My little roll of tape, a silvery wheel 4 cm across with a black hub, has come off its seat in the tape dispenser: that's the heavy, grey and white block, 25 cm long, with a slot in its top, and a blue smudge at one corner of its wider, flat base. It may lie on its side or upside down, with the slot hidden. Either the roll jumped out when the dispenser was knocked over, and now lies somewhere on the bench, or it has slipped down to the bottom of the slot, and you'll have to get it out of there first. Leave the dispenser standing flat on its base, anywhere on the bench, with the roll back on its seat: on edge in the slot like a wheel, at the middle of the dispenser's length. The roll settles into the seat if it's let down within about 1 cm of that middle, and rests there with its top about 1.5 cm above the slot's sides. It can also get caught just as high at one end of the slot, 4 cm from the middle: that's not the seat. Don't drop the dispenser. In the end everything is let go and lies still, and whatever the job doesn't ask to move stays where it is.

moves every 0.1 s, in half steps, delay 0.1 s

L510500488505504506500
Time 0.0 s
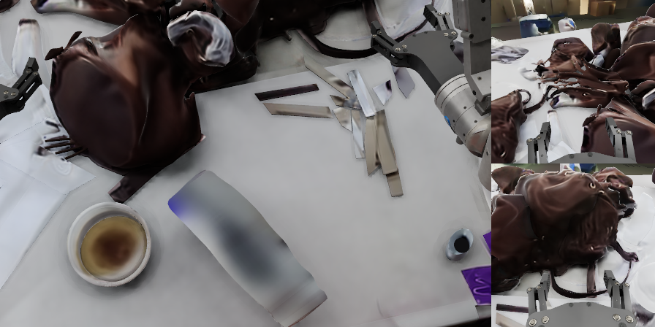C568 R553674374471529591595500530072e588666234 L419670357512524596599497489072e440665218

L522500478509510511500
L536506459513516519500
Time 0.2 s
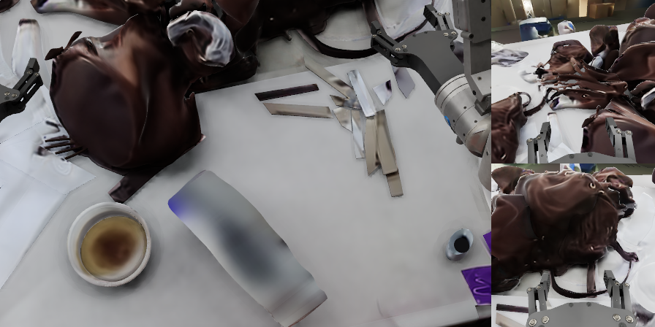C568 R553674374471529591595500530072e588666234 L421670355514521597599501486072e440665216

L545508449517520524500
L552512443517522526500
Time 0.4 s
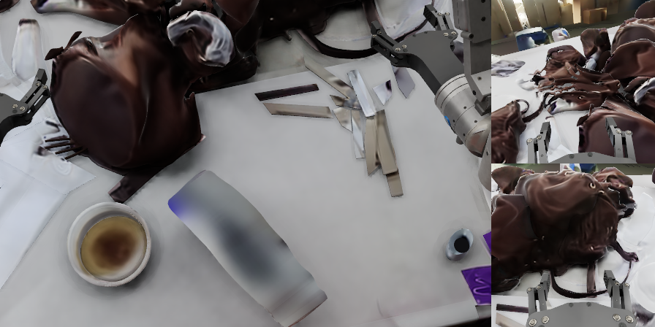C568 R553674374471529591595500530072e588666234 L426669350519515597597512479072e440665210

L552514443517522526500
L551512445517522526500
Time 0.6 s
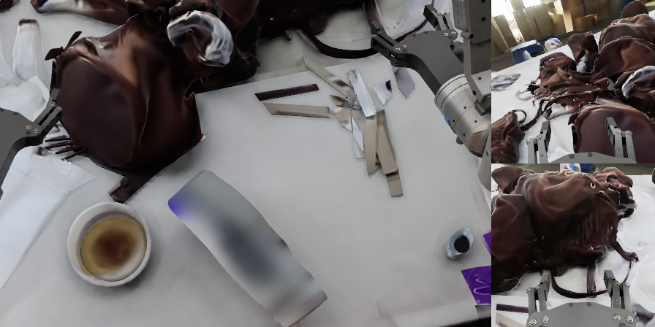C568 R553674374471529591595500530072e588666234 L431670345525511596594523473072e440664204

L549514444517522524500
L549514444517522524500
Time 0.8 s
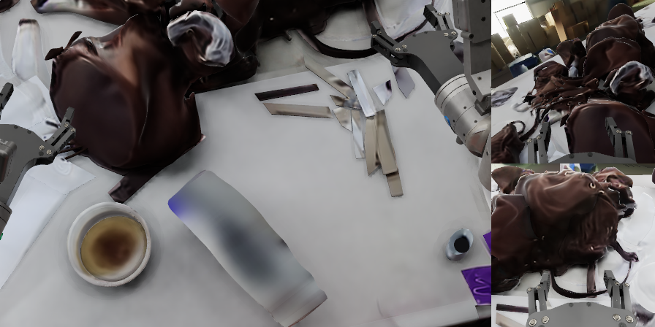C568 R553674374471529591595500530072e588666234 L436670339532506595589533468072e439663199

L549518444517520526500
L552520443517520526500
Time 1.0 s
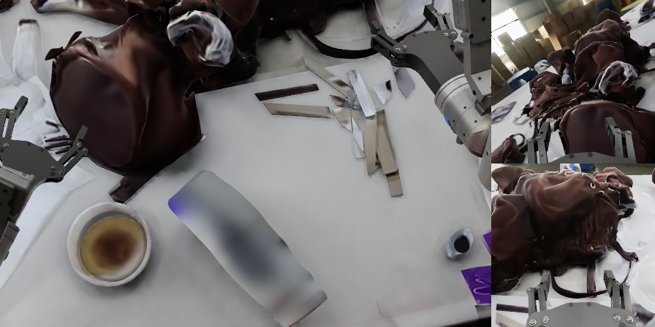C568 R553674374471529591595500530072e588666234 L440671334538503592583544464072e439662195

L552520443517522524500
L549522444517522524500
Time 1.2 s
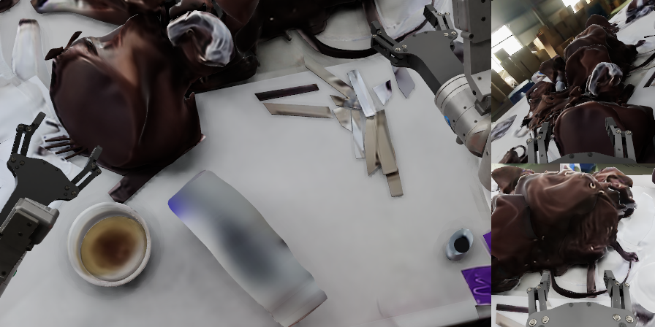C568 R553674374471529591595500530072e588666234 L446672328545501589575554462072e439661192

L547524446517520524500
L547526446517520524500
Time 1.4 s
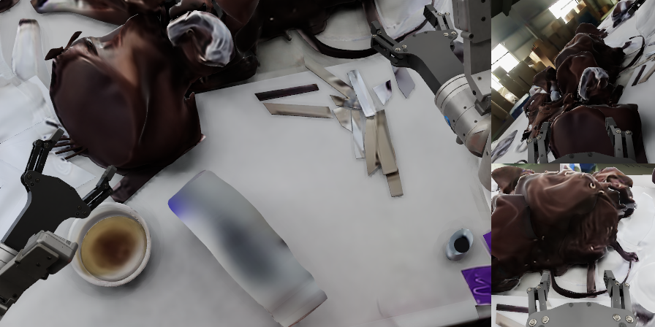C568 R553674374471529591595500530072e588666234 L451674323552499586567563461072e439660190

L549528446517520524500
L529520467508512513500
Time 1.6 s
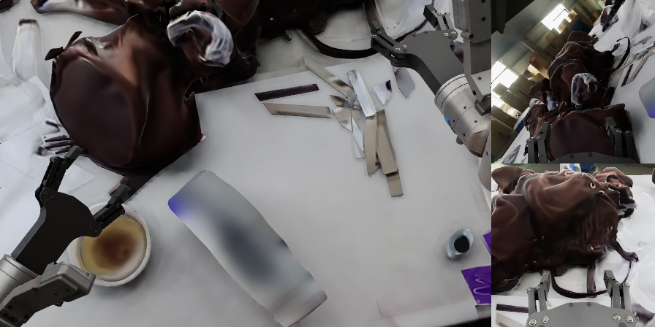C568 R553674374471529591595500530072e588666234 L456677318558499581557572461072e439660188

L529520467508512513500
L539522456516518522500
